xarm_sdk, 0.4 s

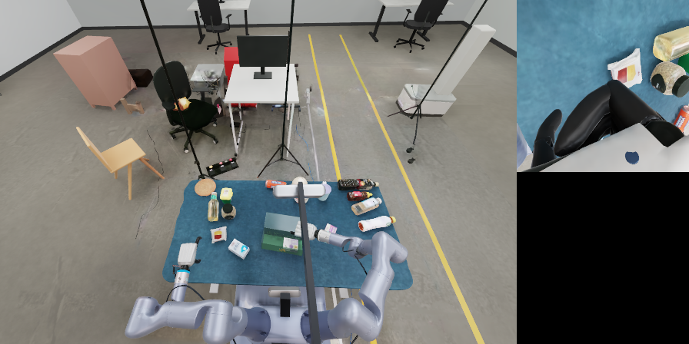R 419 -129 139, 5 2 -100, 24 97 3, 92, tips -24 76 135, -36 155 141, -32 79 89, -45 82 71, -59 81 57. L 321 418 167, 45 -29 -85, 88 -2 47, 100, tips -1 72 139, 12 159 143, 18 81 91, 33 83 75, 50 82 65. Camera -69 72 1285, 63 3 -77, 2 -100 -3
right.set_servo_cartesian([418.6, -128.7, 139.3, 178.3, 2.7, 165.8])
right.set_gripper_position(784)
right.move_thumb(-24.5, 75.6, 135.3)
right.move_index(-35.6, 155.3, 140.7)
right.move_middle(-32.4, 79.4, 89.4)
right.move_ring(-45.0, 81.8, 71.0)
right.move_little(-59.5, 81.1, 57.0)
left.set_servo_cartesian([320.7, 417.6, 167.3, 150.9, 14.2, 80.9])
left.set_gripper_position(850)
left.move_thumb(-1.4, 71.7, 139.4)
left.move_index(12.2, 159.4, 143.3)
left.move_middle(17.7, 80.6, 90.7)
left.move_ring(32.6, 83.0, 74.9)
left.move_little(49.6, 81.6, 64.9)

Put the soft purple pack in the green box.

right.set_servo_cartesian([439.2, -192.4, 135.0, 177.7, 3.8, 161.5])
right.set_gripper_position(762)
right.move_thumb(-24.5, 75.8, 135.2)
right.move_index(-35.5, 155.7, 140.6)
